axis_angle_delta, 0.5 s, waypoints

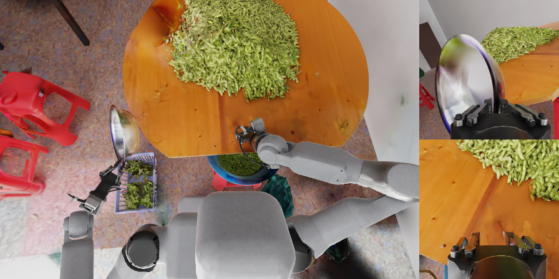R 444 -102 111, 52 26 -81, 44 -90 0, 40. L 312 391 111, 89 -37 -26, -45 -83 -34, 11. Camera 72 15 1117, 31 2 -95, 1 -100 -1

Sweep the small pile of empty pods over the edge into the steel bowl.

right position: 0.0 0.0 0.0; rotation: -0.62 -0.74 0.28 0.1; gripper: 4.0
left position: 3.9 -3.0 4.8; rotation: 0.85 -0.02 -0.52 22.9; gripper: 0.0
